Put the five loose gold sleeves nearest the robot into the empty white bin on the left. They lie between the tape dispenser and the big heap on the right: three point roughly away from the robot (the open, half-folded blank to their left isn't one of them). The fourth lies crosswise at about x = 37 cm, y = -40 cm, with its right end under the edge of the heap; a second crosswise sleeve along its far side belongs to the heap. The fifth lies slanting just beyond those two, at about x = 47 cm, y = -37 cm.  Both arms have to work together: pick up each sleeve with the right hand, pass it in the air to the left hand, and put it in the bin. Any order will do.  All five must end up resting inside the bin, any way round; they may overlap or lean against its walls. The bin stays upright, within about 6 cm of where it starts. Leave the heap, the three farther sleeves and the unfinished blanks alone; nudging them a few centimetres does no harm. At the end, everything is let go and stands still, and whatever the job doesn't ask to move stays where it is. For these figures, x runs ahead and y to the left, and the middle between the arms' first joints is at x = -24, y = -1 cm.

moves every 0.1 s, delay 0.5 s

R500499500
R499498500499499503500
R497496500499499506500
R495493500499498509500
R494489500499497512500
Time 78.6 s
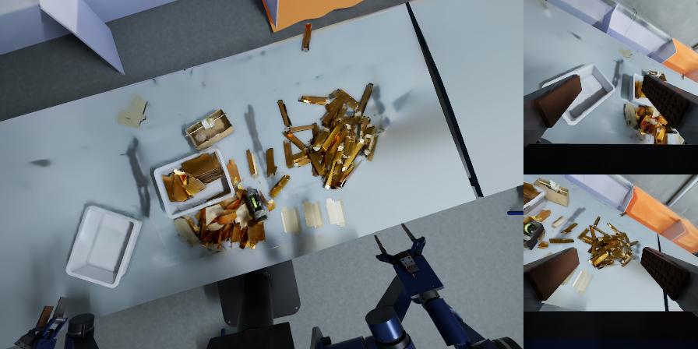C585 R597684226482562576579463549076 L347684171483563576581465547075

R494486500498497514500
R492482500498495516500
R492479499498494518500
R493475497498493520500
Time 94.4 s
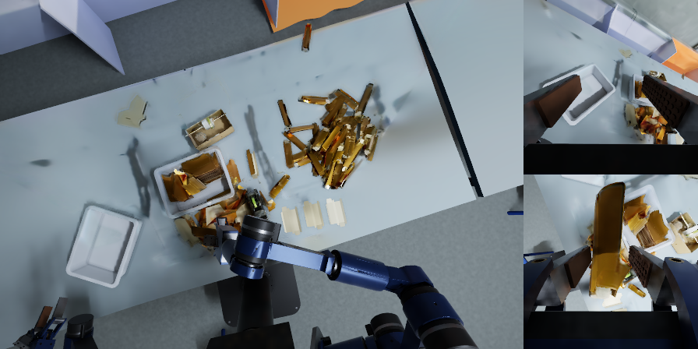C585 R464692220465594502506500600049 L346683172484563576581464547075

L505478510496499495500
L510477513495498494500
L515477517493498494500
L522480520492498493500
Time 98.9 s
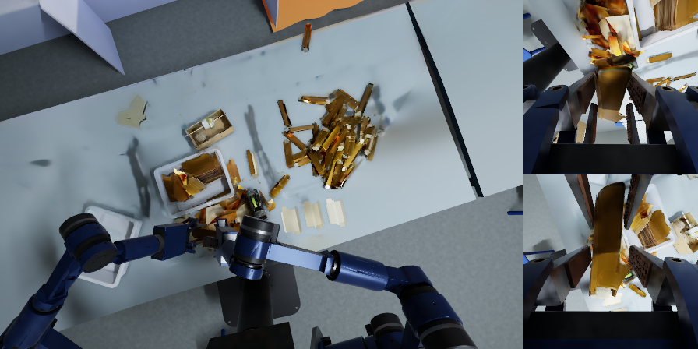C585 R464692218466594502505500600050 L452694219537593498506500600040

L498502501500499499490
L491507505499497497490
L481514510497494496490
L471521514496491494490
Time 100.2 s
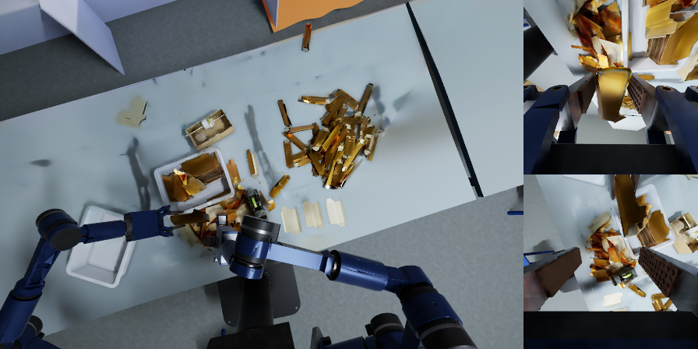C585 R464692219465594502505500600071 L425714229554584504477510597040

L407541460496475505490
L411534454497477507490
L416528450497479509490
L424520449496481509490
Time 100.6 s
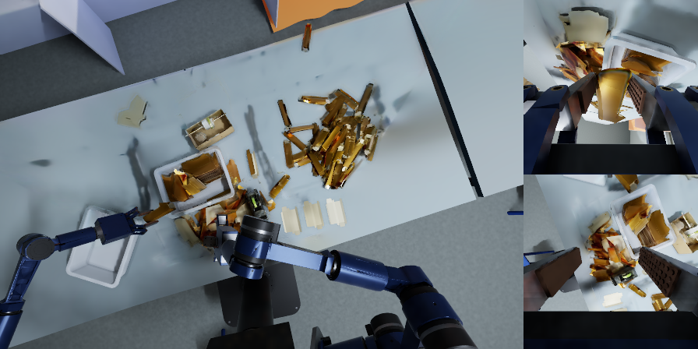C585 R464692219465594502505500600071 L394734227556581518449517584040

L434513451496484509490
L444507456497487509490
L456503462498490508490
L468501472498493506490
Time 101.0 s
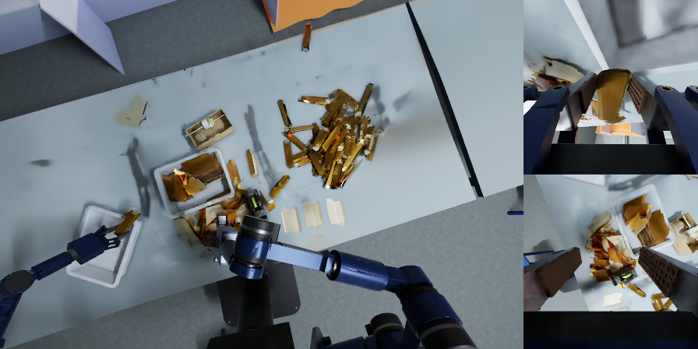C585 R464692219465594502505500600071 L355751212541585532421515560040

L482500483498496504490
L494500494
hold
hold
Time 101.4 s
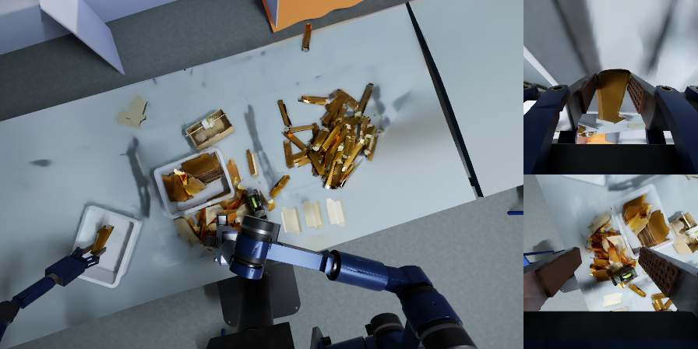C585 R464692219465594502505500600071 L324758190518591536407504536039

hold
hold
R501500501
R502503504500498500500
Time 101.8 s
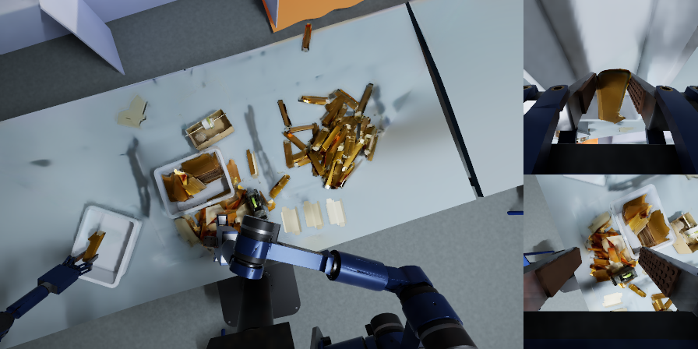C585 R464692219465594502505500600071 L318758184512593535405500532039

R503507509500496499500
R505511514500495499500
R507514517500493500500
R509518520500492499500
R512521523499492499500
R514525525499491500500
R517528527500490499500
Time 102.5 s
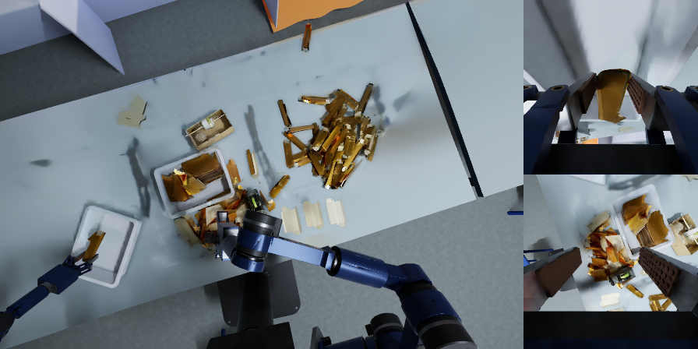C585 R465693222465594501501500600071 L318758184512593535405500532039

R520531528500489499500
R522535528499488500500
R525538528499488500500
R528539527500488499500
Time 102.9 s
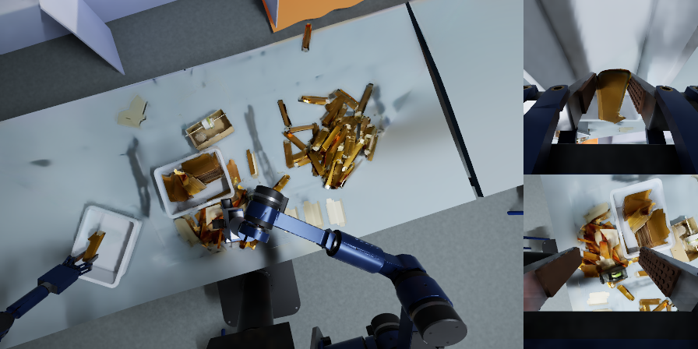C585 R469702231467594496487499599071 L318758184512593535405500532039

R530541525500488499500
R532542523499488500500
R535543521499488500500
R536543519499489500500
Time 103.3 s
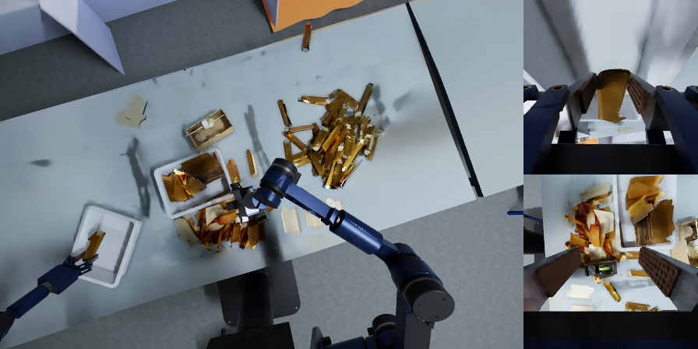C585 R478716243468594491469499595071 L318758184512593535405500532039

R537542516499489500500
R537541513499489500500
R536539511499490500500
R535536508499491500500
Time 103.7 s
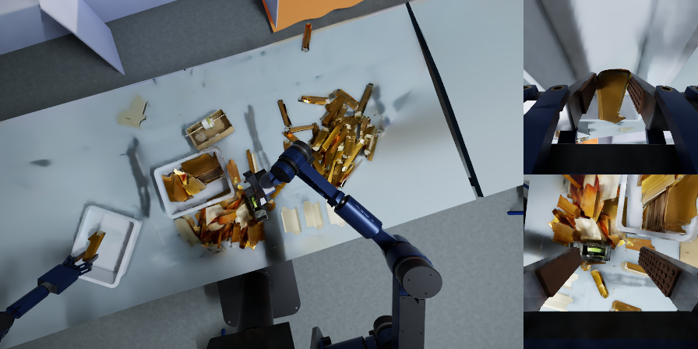C585 R489731253471595485452499588071 L318758184512593535405500532039

R533532506499492500500
R530528504500492500500
R526524503500493500500
R521519502499495500500
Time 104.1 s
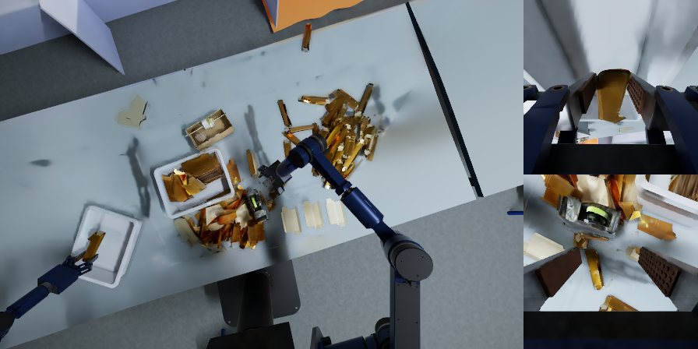C585 R507751261474594479435499576071 L318758184512593535405500532039

R515514501499497500500
R508507500
R503502500
hold
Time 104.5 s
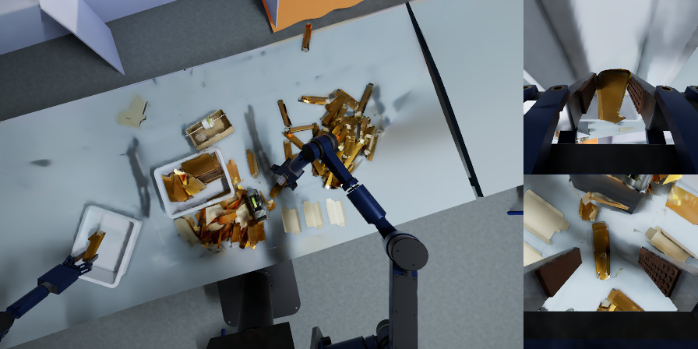C585 R521764264477594475425499566071 L318758184512593535405500532039

hold
hold
hold
R500504500500499500483 L500505500
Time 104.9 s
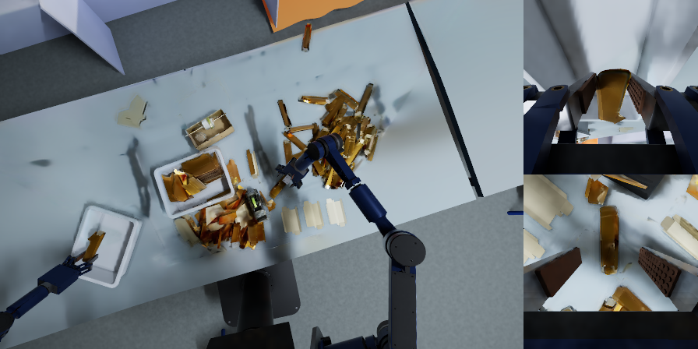C585 R526769264478594474423500563071 L318758184512593535405500532039

R500508500500499500483 L500511500499500500490
R500509499500500500488 L500513499
R500508499 L500513500498500500490
R501508499 L501513500
R500508499 L501512501499500501490
R500508500 L500513499498500501490
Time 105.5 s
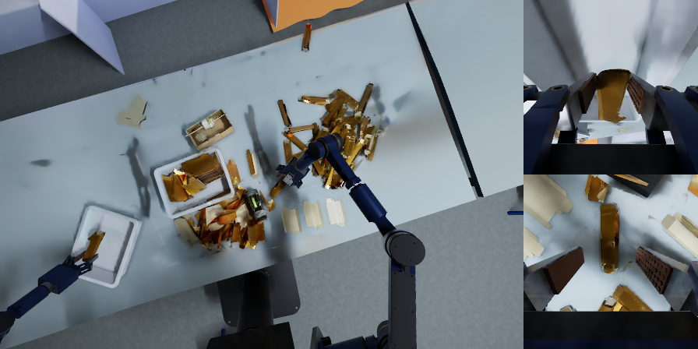C585 R526770264478594474422500563060 L317759184512593535405500531039

R500508499 L500513500
R500508499 L501512500498500500490
R501507500500499500500 L501512499
R501507500 L501513500499500501490
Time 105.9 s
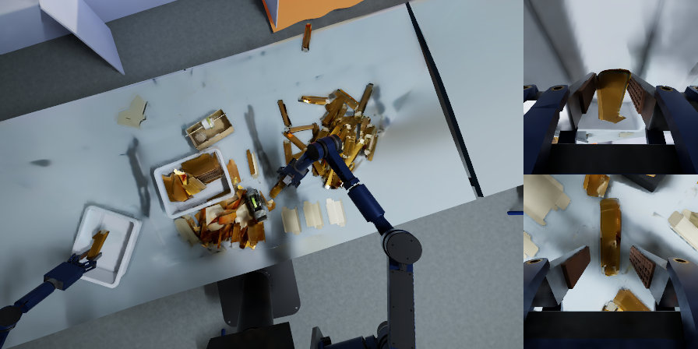C585 R526773264478594474422500563052 L317764184512594533405501531039

R500507500 L500513499498500501490
R500507500 L501512500
R500507499 L501512500499500500490
R500506499 L500512500
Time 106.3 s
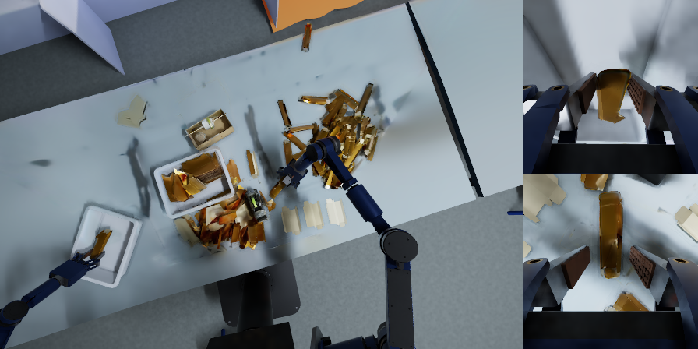C585 R526777264479594474422500562052 L317770184510595530405501531040

R500505500 L500510500498500500490
R500505500 L501507500
R500505500 L501505501
R500502500500500500460 L500503500500500500514
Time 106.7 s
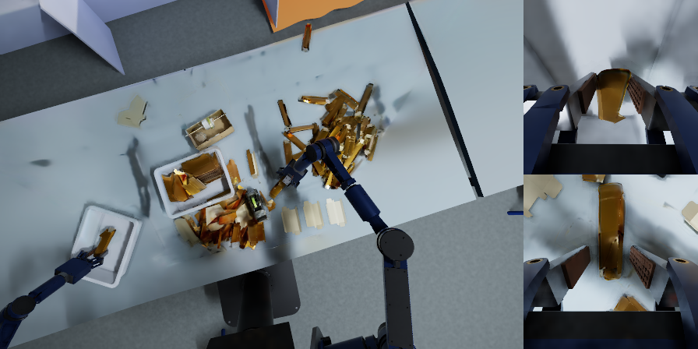C585 R527780264479594474422500562052 L317775184510595528405500531040

R500500500500500500460 L500501500500500500512
R500500500500500500460 L500500500500500500511
R500500500500500500466
R500500500500500500466
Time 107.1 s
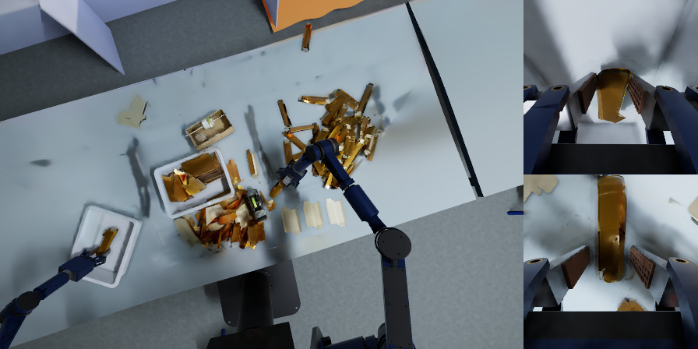C585 R527782264479594474422500562052 L317779184510596527405501531040

R500500500500500500466
hold
R500491500 L501491502
R500481500 L501482504
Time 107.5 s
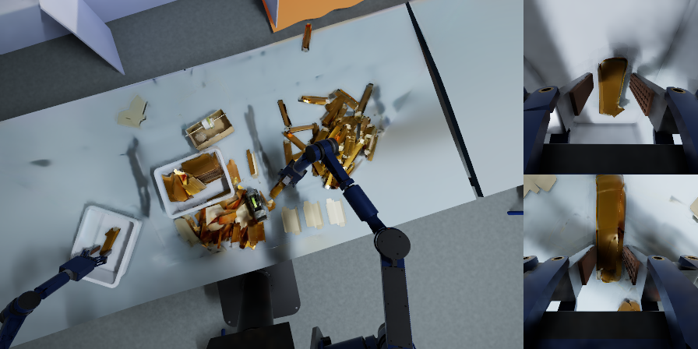C585 R527783264479594474422500562035 L317780184510596527405501531049

R497474499500501500490 L505476512500502500500
R494470497500503500490 L510472519500504500500
R489469493500505500490 L520470527502508500500
R484469489500507500490 L529470531502510500500
R480469486501508501490 L536470529501512499500
R479469485501509501490 L541470527502514499500
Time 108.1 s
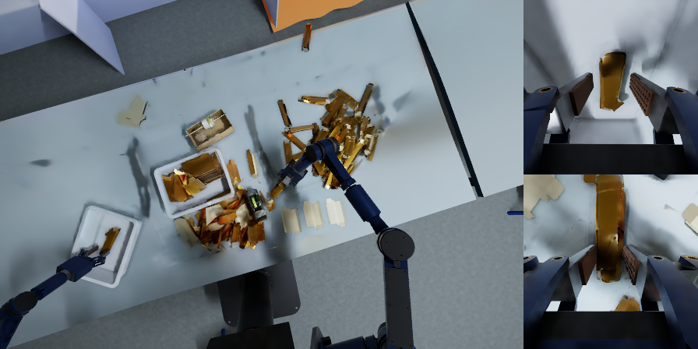C585 R526778263479594473422500562035 L318775185510596526405501531049

R480468485500509500490 L543470524502514499500
R479468484500509500490 L545470522501514499500
R478469484501509500490 L545470520501513499500
R478469484501509500490 L546470518502513499500
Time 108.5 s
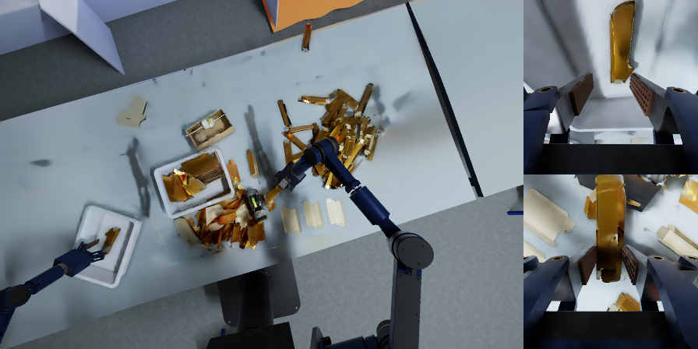C585 R521765259477594475428500569035 L328763195513596525410502543049

R478469485500509500490 L546471516502514499500
R478469485500509501490 L546471514501514499500
R478469484501509501490 L546470514501514499500
R479469484500509500490 L547470513501514499500
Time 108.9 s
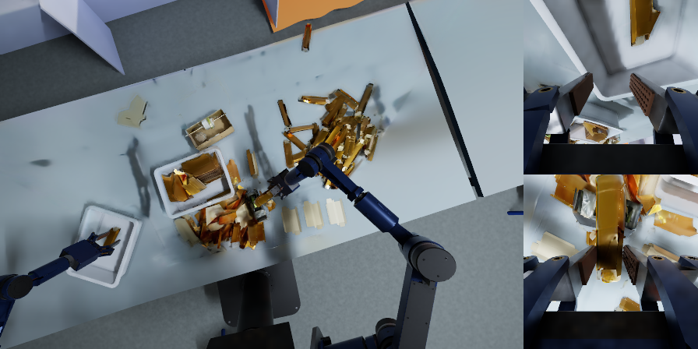C585 R511751252473594479439500580035 L347750204520595522421502561049

R478469484500509500490 L548471511501514499526
R478469484501509500490 L548471510501514499526
R478469484501509500490 L548471510501514499518
R478469484500509500490 L548471509501514499505
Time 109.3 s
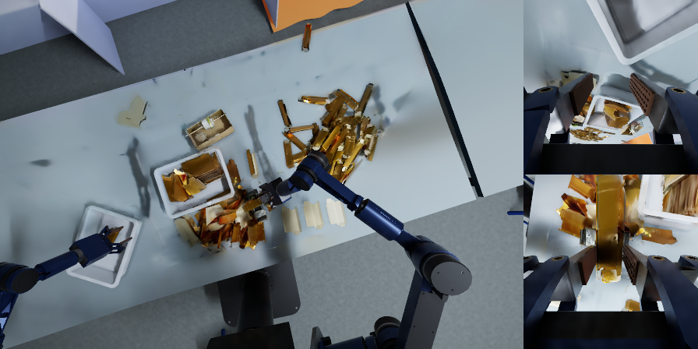C585 R503740246470594483451500587035 L364739210525595519433503574049

R478469483500509500490 L548471508501513499500
R477469483501509500490 L548471507501513499500
R477469483501509500490 L548471506501514499500
R478469484500509500490 L548471505501514499500
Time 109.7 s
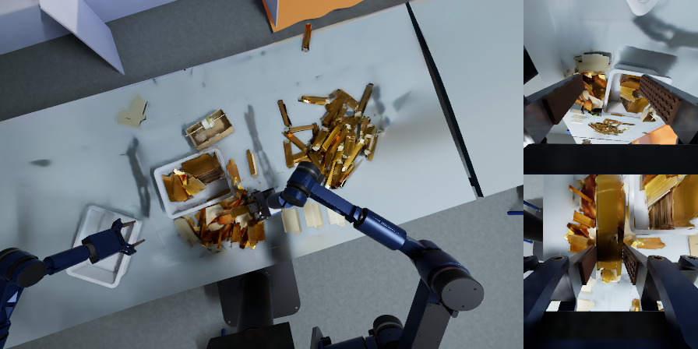C585 R493726239468594488465500594035 L384727214530594514450503587070

R478469484500508500490 L548472505501514499500
R477469483501509500490 L548472504501514499500
R479469484501508500490 L549472502501512499500
R482469486500507501490 L549471500501511499500
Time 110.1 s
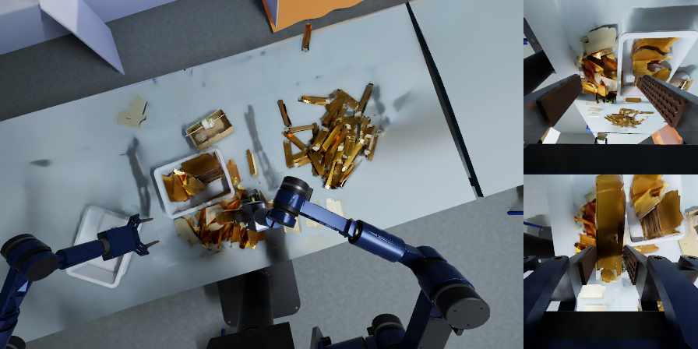C585 R482711231466594494482500598035 L407713218535594508472502596074

R486472490500506501490 L544474499501509500500
R489475492501504500490 L540477498500506500500
R493480495 L532482498500504500500
R496485497 L524486499
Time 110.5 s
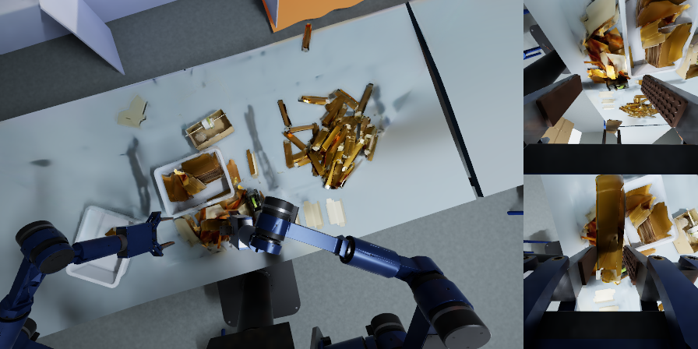C585 R472697224466594499497500600035 L428700220537593502492501600074

R498492499 L513492499
L504498499
hold
hold
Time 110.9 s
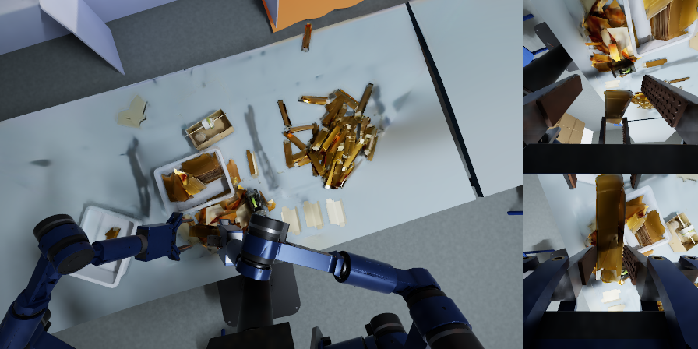C585 R467686220465594502505499600035 L446690220538593498504501600074

L500500500500500500460
L500500500500500500460
L500500500500500500460
L500500500500500500460
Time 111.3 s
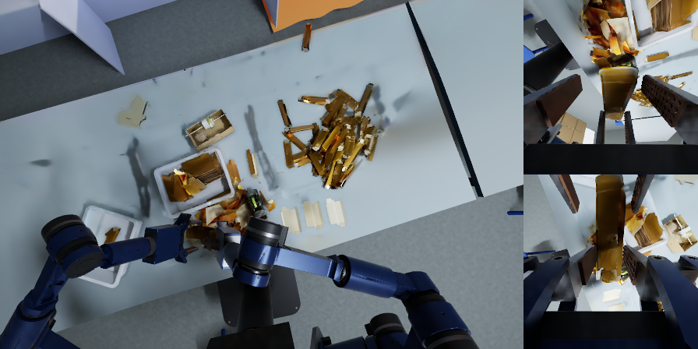C585 R466683220465594502505499600035 L451687219538593498505500600074

L500500500500501500464
L500500500500501500464
L500500500500500500464
hold
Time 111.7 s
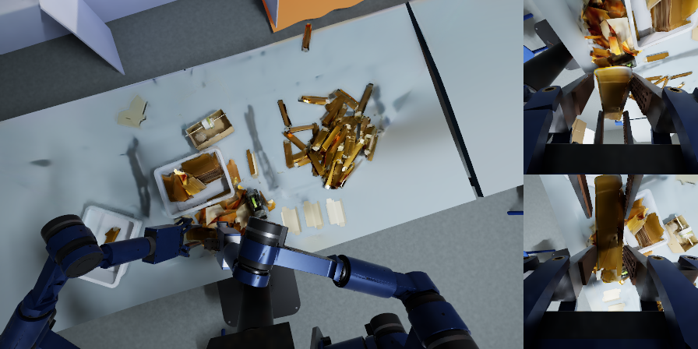C585 R466683219466594502504500600034 L450687220538593498505500600042

hold
hold
hold
R500500500500500500531
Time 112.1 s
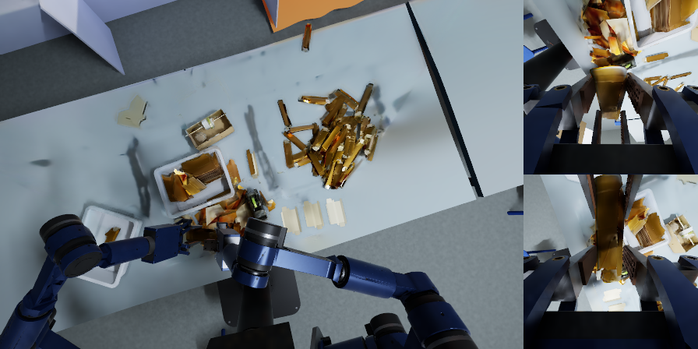C585 R466683219466594502504500600034 L450687220538593498505500600037

R500500500500500500531
R500500500500500500527
R500500499500500500508
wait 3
L498502501500499499490
L492507505499497498490
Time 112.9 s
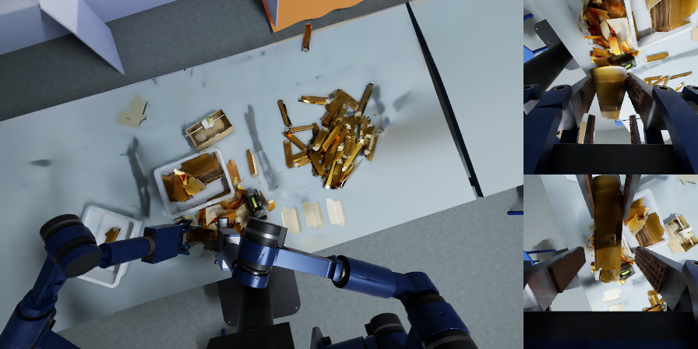C585 R466683219466594502504500600063 L450687220538593498505500600037

L483514509498495496490
L475521512498493494490
L466528514497490493490
L458535514496487493490
L451541512496485493490
L443545509496483493490
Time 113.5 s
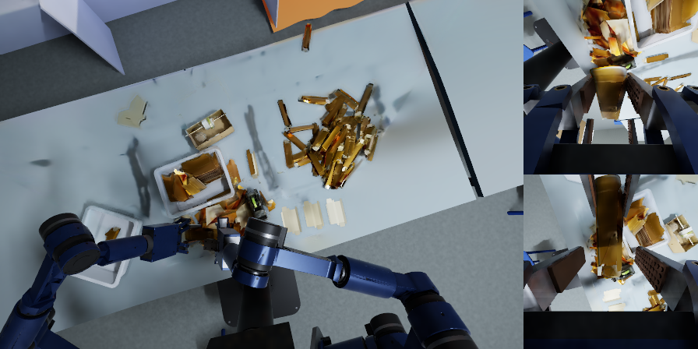C585 R466683219466594502505500600064 L448689221540592498503501600037

L437549503496481494490
L431552497496479495490
L427553489496478496490
L424552481496477498490
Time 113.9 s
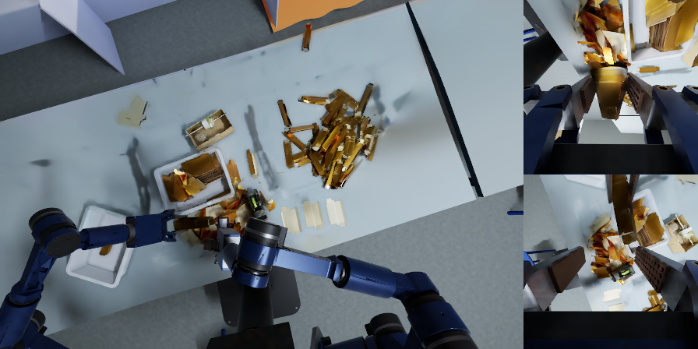C585 R466683219466594502505500600064 L433702227549587501487506599037

L422550473496477500490
L424546466497477502490
L426541460497478504490
L429535455496479506490
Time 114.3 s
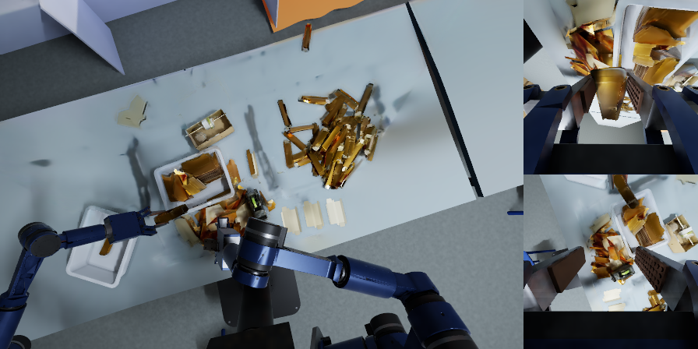C585 R466683219466594502505500600064 L406723227555582513459513590037

L433529452496480507490
L440522453497482507490
L447517454497484508490
L454512457497487508490
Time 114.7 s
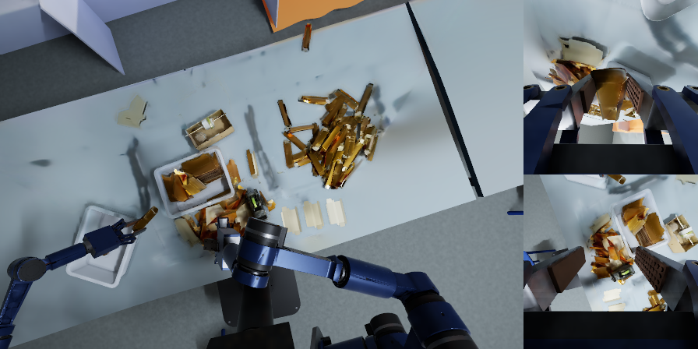C585 R466683219466594502505500600064 L374744216548584527431516571037

L462507463498489508490
L470504469498491507490
L480502477498494505490
L489501487499497503490
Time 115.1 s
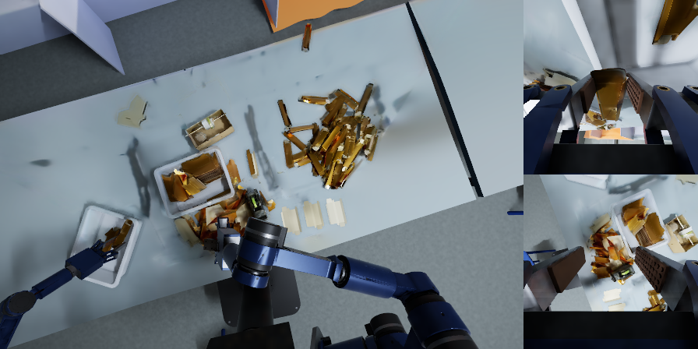C585 R466683219466594502505500600064 L350754199532588534414512550037

L496500495
hold
hold
hold
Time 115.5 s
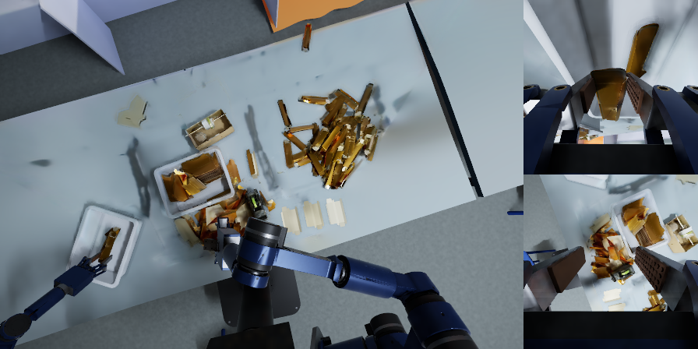C585 R466683219466594502505500600064 L332758182514592536406502533037

hold
R501503506499503500500
R503513522498509500500
R506526543498516501500
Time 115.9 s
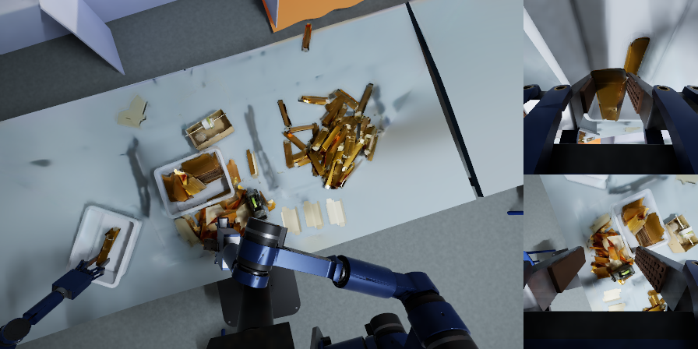C585 R466683219466594502505500600064 L330758180512593535405500532037

R512540560497523501500
R521553573496529501500
R532565581497533500500
R544574583497535499500
R556581580498535499500
R567585574499535498500
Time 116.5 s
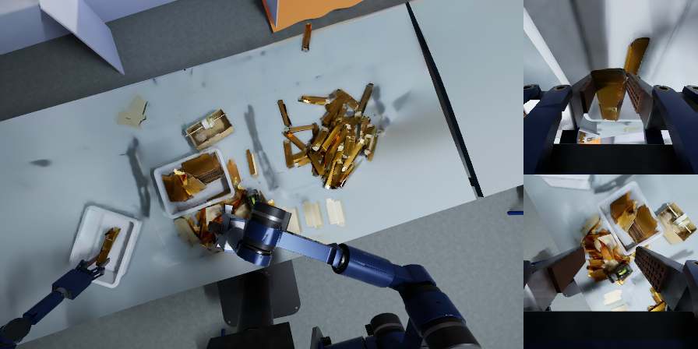C585 R467688229465594505518501598064 L330758180512593535405500532037

R573585563499533498500
R575580552501529497500
R574571539501525496500
R564558527501520497500
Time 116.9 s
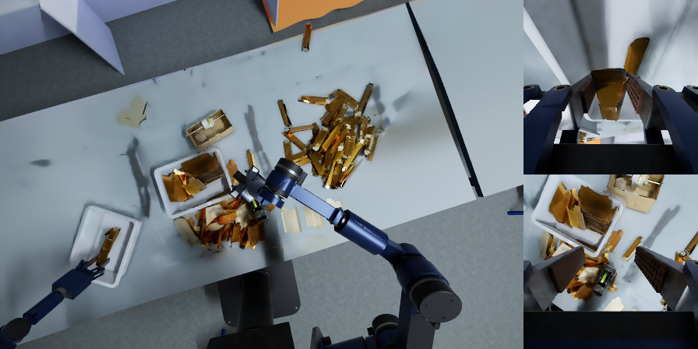C585 R483719268471594520569506572064 L330758180512593535405500532037

R550543518501514498500
R530525509501508498500
R511509503500503499500
hold
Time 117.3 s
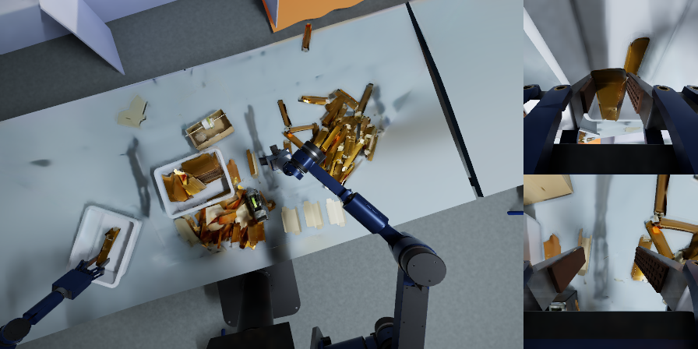C585 R514754295487594531595503531064 L330758180512593535405500532037

hold
hold
hold
R500504499500500500488 L499506500
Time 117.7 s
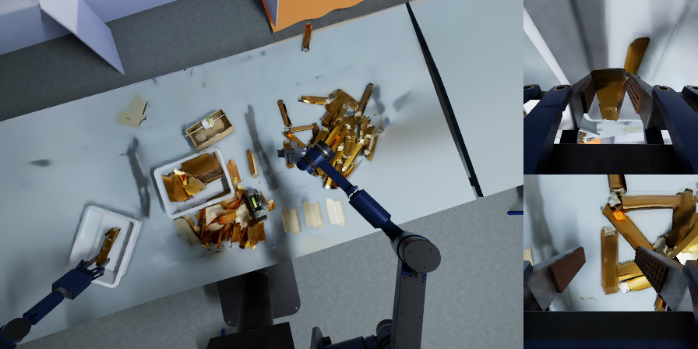C585 R533770302496594534599500513064 L330758180512593535405500532037

R500507499500500500488 L499511500498500500490
R499508500500499500493 L501513499
R499509499 L501512501499500500490
R500508499 L500512499498499500490
R500508499 L500512500
R499508499 L500513500498500501490
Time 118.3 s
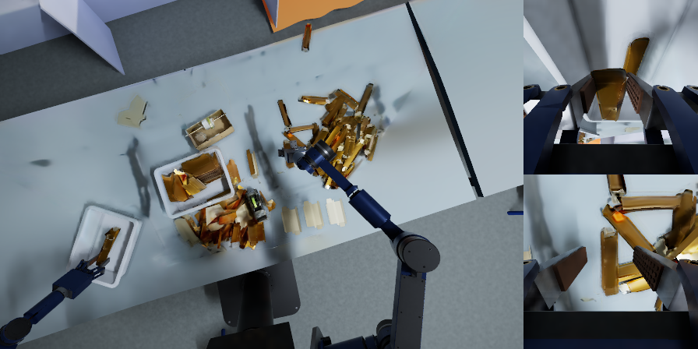C585 R532770302496594534599500513055 L330759180512593535405500531037

R499507499 L500513499
R500507499501499500500 L501512501499501500490
R500508500 L501513499498500500490
R500508500 L501513500
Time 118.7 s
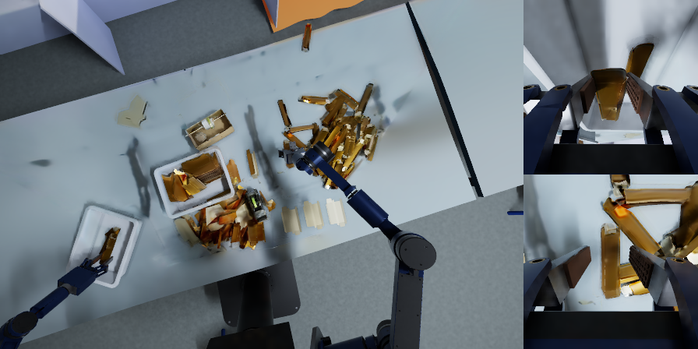C585 R532774302495594534599500514051 L330765180511594533405501531037

R500507500 L500512500498500501490
R500506500 L500513499
R500506500 L501512501499501500490
R500506499 L501511499
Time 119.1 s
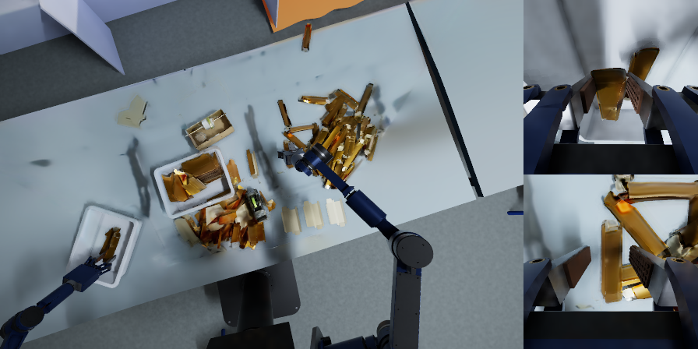C585 R532776301495594535599500515051 L330769180511595531405501531037

R500506499 L500509500498500500490
R500505500 L500507500
R500504500 L501505501
R500502500500500500460 L500503500500500500515
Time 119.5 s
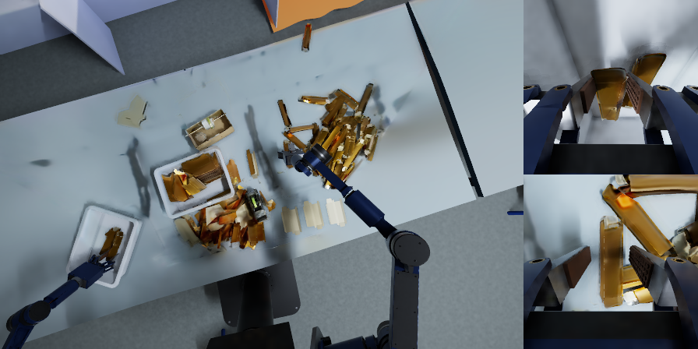C585 R532780301495594535599500515051 L330776180510596528405501531037

R500501500500500500460 L500501500500500500515
R500500500500500500462 L500500500500500500513
R500500500500500500466 L500500500500500500505
R500500500500500500466
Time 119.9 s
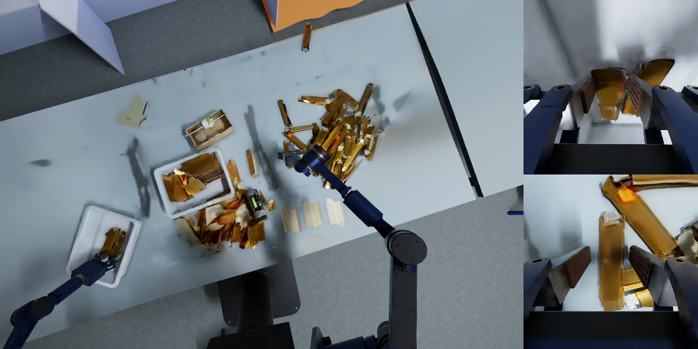C585 R532782301495594535599500515051 L330779179510596526405501531037

R500500500500500500466
hold
R500491500 L500491501
R500481500 L500483502
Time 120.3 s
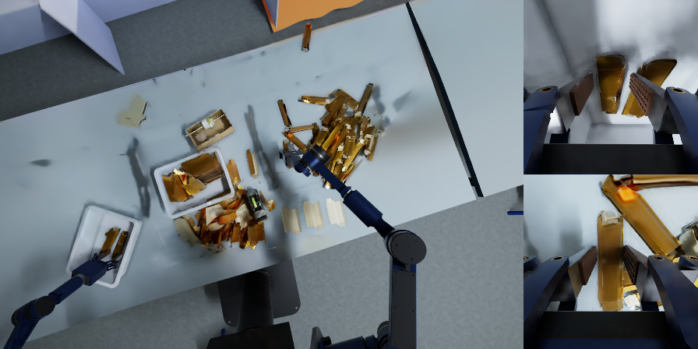C585 R532782301495594535599500515035 L330780180510596526405501531049

R497474497500498500490 L503476509500501500500
R493470494500496500490 L506472514500503500500
R487468486500493500490 L512470521502507500500
R481468479500490501490 L516470524502510500500
R477468475500488501490 L524470526501512499500
R476468472500486500490 L531471529501514499500
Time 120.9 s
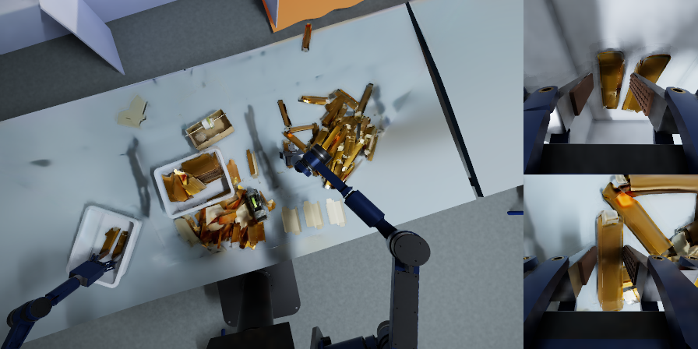C585 R532778301495594534599499516035 L331775180510596525405502532049

R475468471501486500490 L537470529502514499500
R474469472501486500490 L541470527502513499500
R474469471500485500490 L543470525502514499500
R474468471500486500490 L544470523502514499500
